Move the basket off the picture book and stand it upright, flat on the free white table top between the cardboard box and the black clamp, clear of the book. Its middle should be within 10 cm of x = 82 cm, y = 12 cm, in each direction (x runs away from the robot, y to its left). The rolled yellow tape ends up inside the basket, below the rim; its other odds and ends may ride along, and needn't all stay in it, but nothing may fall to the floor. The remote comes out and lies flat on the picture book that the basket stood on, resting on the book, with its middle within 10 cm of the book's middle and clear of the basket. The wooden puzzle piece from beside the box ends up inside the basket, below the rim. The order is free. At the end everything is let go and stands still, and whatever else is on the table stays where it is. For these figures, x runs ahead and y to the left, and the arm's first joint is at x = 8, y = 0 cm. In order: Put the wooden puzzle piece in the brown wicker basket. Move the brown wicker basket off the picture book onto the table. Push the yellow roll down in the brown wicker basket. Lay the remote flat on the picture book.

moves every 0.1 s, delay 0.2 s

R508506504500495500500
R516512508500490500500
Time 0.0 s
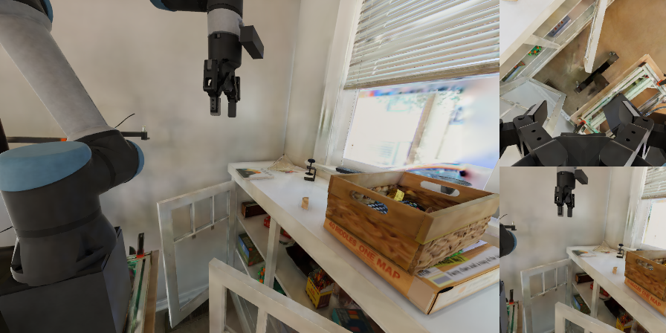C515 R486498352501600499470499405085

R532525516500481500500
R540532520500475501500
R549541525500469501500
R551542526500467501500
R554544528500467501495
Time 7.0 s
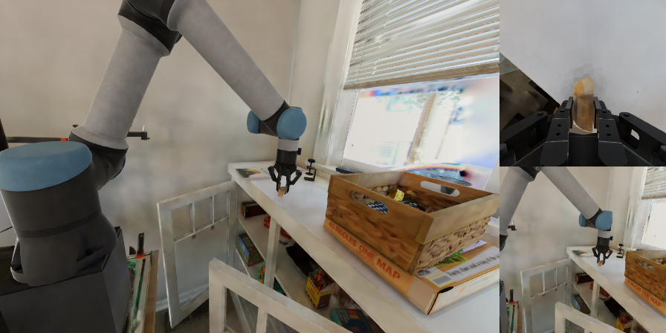C515 R538559397500600500593500463021

R518429481
R519430479
R524436473
R529441467
R537453459500510499490
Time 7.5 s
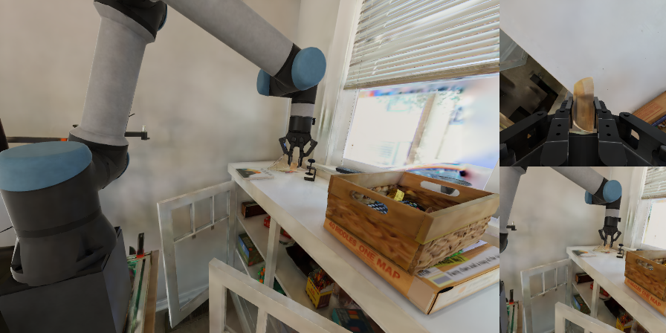C515 R545532390500600500593500463021

R542462454500521498490
R546477448499528498490
R547487446499528499490
R548496445499526499490
R549499445499526499490
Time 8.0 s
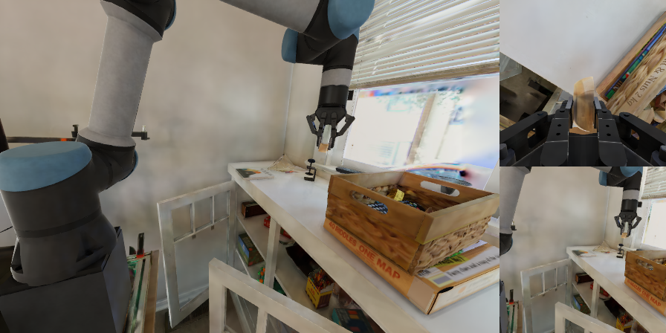C515 R564514368501600499579498439021

R549501445499525499490
R549501444499525499490
R543502450499523499490
R539502454499520499490
R528501468499515500490
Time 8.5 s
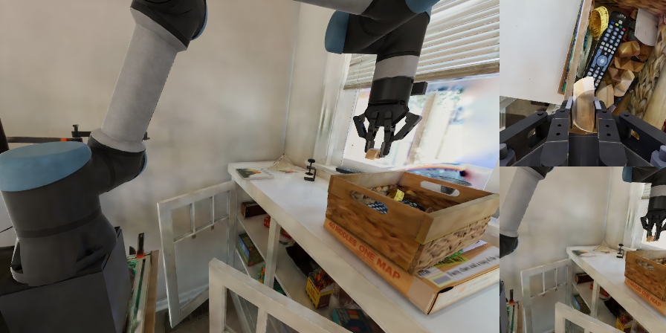C515 R586514344502600497550496413021

R520501477499510500490
R509501489500505500490
R504501494
hold
hold
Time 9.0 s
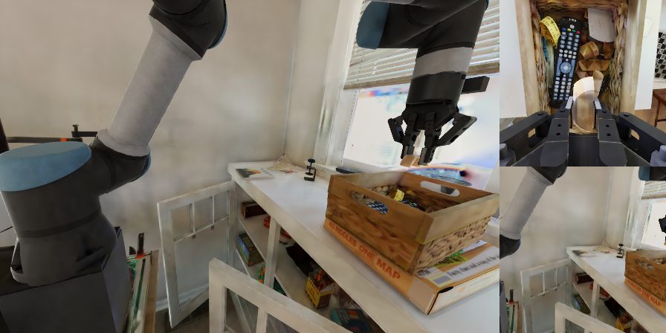C515 R594514335502600496536495407021

hold
R495510495498500499490
R490519490496500499490
R483535483494500498490
R481543480493500497490
R485551482495500497490
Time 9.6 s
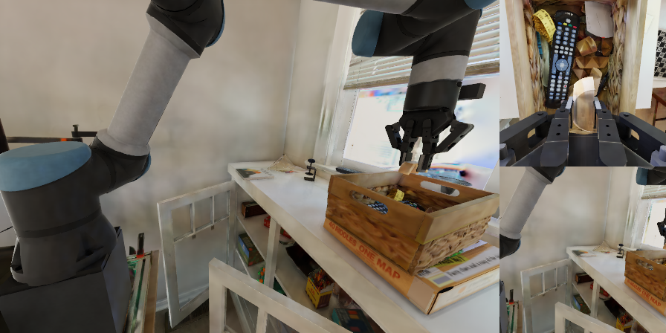C515 R592519332503600493536492407021

R493551486497500499490
R499542492
R500534494
R500524497
R501522497
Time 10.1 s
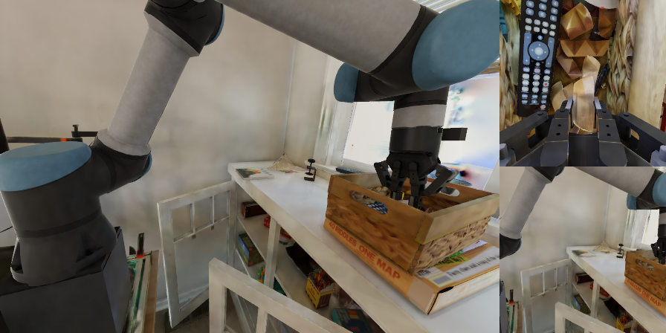C515 R588541326505599487536486408021

R500513498
R500507499
R499502500
hold
R499501500500500500519
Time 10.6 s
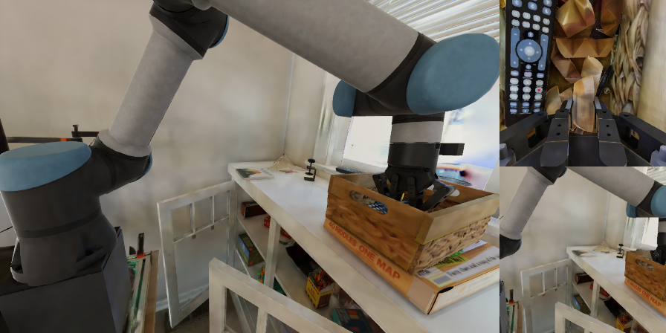C515 R588546325505599487536486408021

R499501500500500500519
R500500500500500500519
R500499500500500500512
R500489501
R499479503
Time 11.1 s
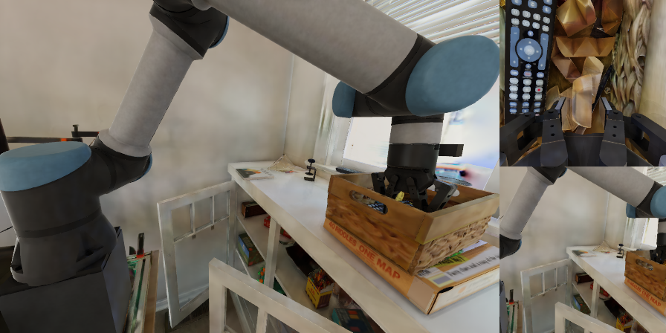C515 R588546325505599487536486408039

R498460505
R497447508
R499438518
R501438527
R505456546505500501500
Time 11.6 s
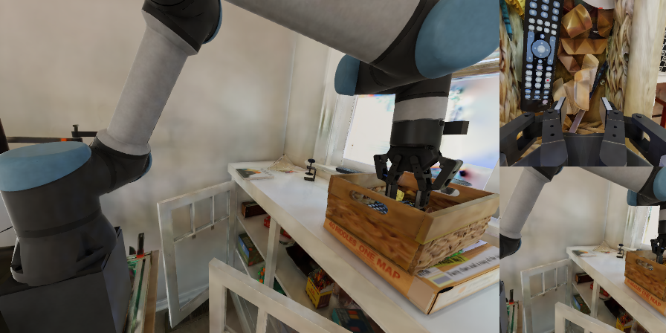C515 R587533327504599487536486408040

R508474559509500502500
R510494563510500503500
R510503558507500502500
R507506542505500502500
R505505532504500501500
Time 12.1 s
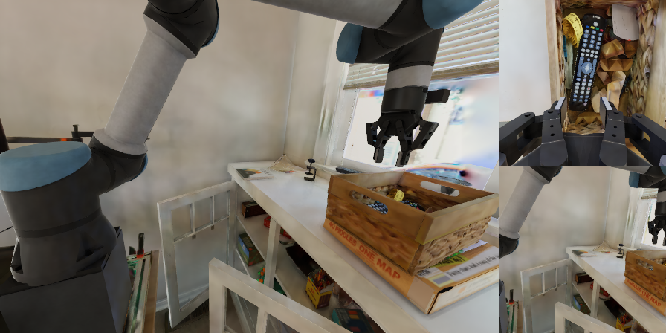C515 R589519348502600496536496407040

R502502516
R501501509
R500500502
R500500502
R500500502
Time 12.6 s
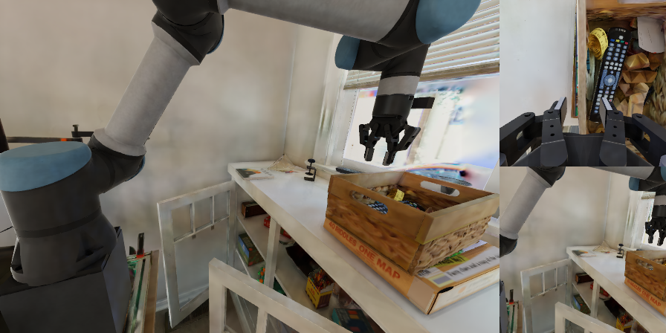C515 R591520358501600500536500407040

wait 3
R500511500500499500500
R499522500
R499533500
R499535500
R500533500
R500529500
R499517500
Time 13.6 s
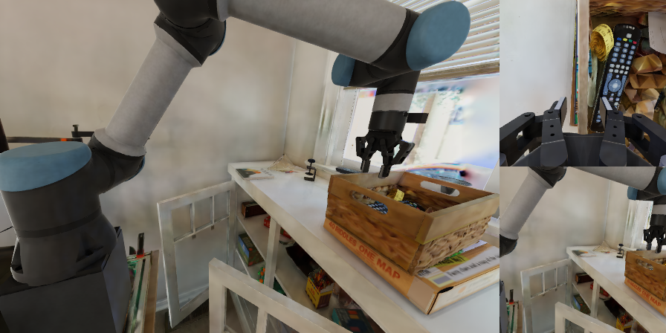C515 R591532358501600500536500407040

R499509500
R499502500
hold
hold
hold
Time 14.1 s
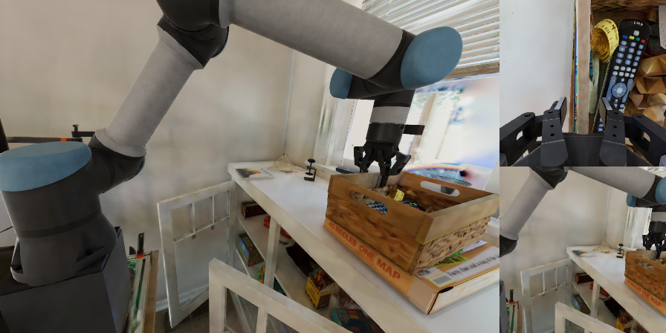C515 R591537358501600500536500407040

R499500500500499500460
R499500500500499500460
R500499500500499500461
R500498500500500500477
R500499500500500500488
R500499500500500500488
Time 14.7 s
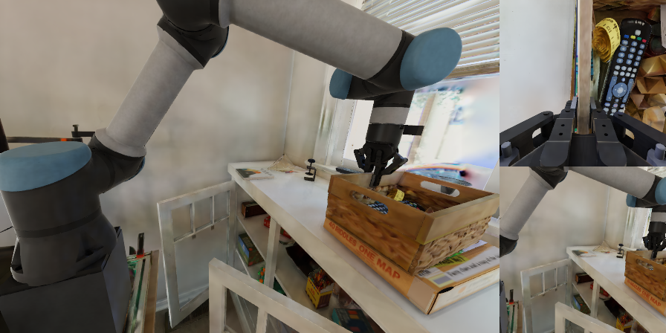C515 R591537358500600500537500407012

R500488500500500500488
R500476500
R501470500
R501471500
R501481500
R501488500
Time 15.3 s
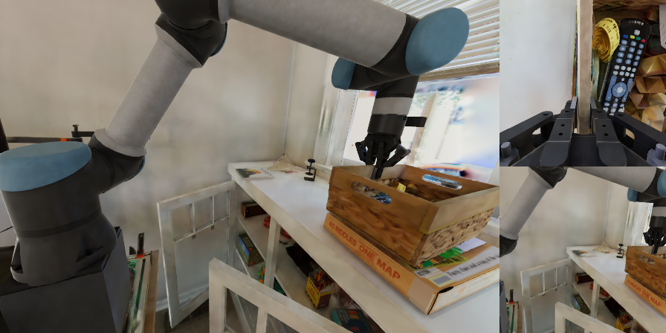C515 R590531358499600500537501407012

R501495500
R502495500
R501495500
R501495500
R501497500
R501499500
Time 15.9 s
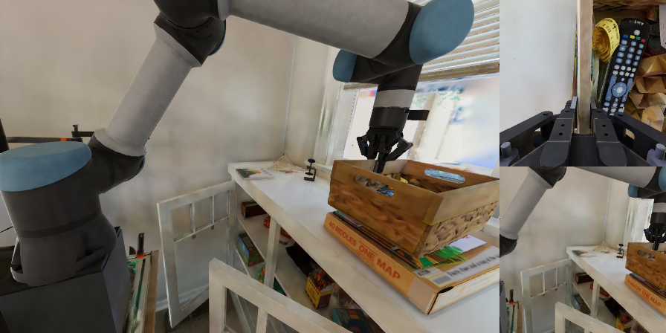C515 R591527358500600500537500407012

hold
hold
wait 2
R496500509
R492500518
R484500533
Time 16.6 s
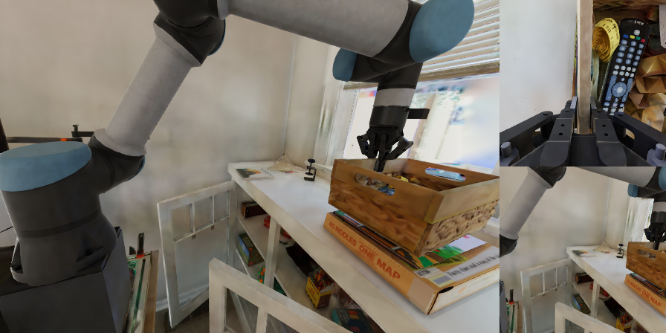C515 R591527358500600500537500407012

R480500542
R475500554
R473499560
R471499563500499500490
R471499563
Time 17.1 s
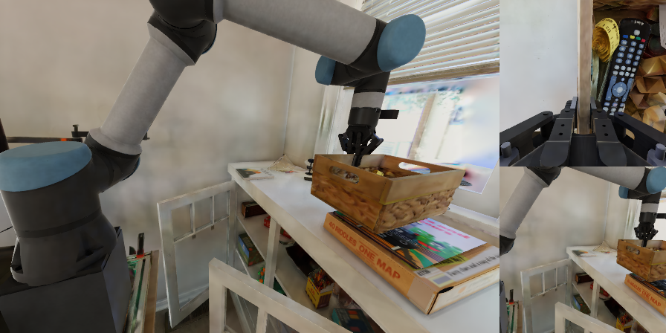C515 R583527375500600500537500407012

R471500563
R470500564
R470500564500499500490
R471500563
R474505559
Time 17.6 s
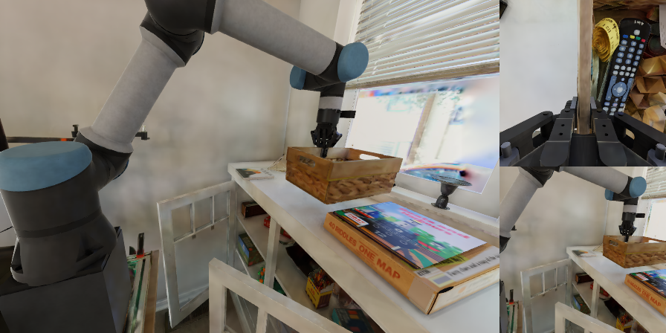C515 R570527404500600500538500408012

R475511555
R481521542
R486528532
R494537516
R497543508
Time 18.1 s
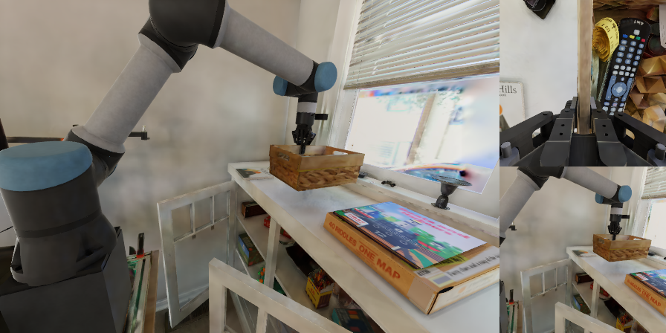C515 R559531428500600501539500408012

R499542501
R499537500
R499526499
R499520499
R500515499
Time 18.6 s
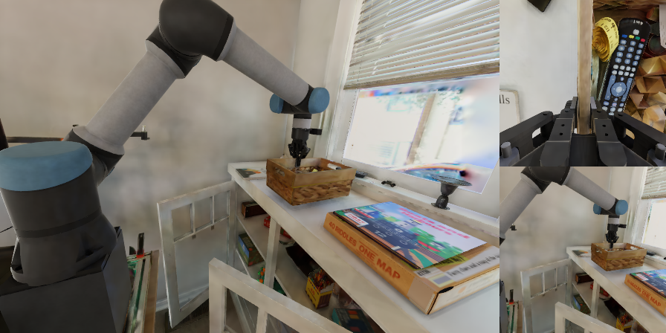C515 R557546432501600501539500408012

R500515499
R500510499
R499507499
R499504499
R499504499
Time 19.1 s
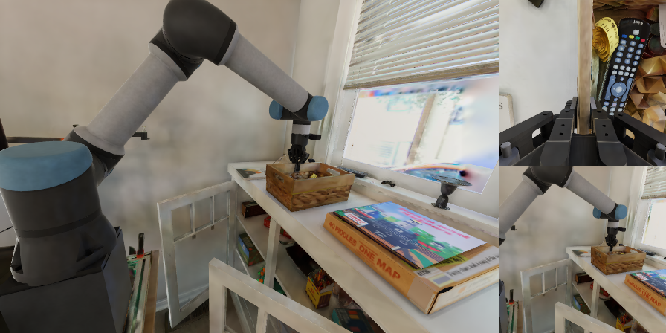C515 R558551432501600501539500408012

R500503499
R500503499
R500502499
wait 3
R500501499500499500528
R500501499500499500528
R500501499500500500528
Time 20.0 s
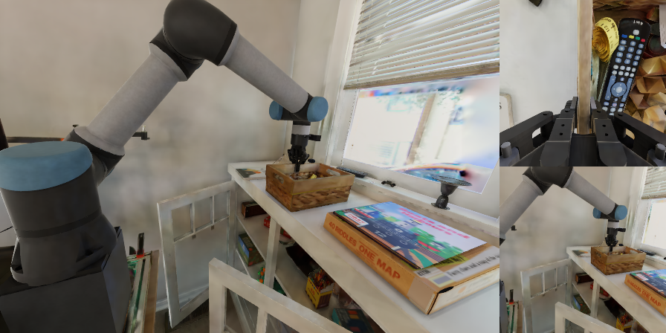C515 R557552432500600500539500408012

R500500500500500500518
R500489500500500500505
R500478500
R504459498
R509448497
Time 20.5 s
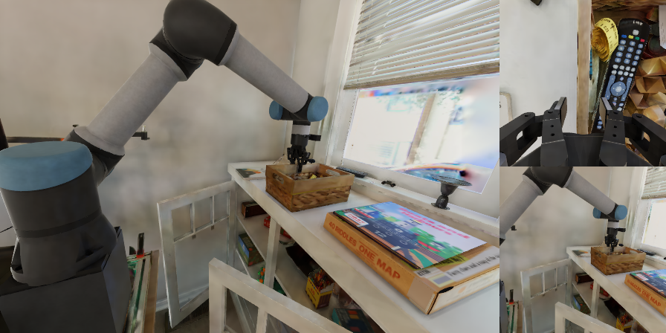C515 R557549431500600500540500408040

R530457489508505500507
R549473482516510500507
R561493476522513501513
R561501477521513501507
R549517482514508501506
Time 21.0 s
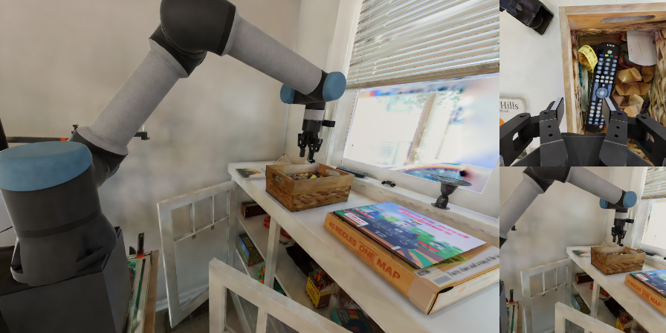C515 R572535426500599515531515406047

R539527486507504500500
R523529492
R515524494
R506513498
R503506499
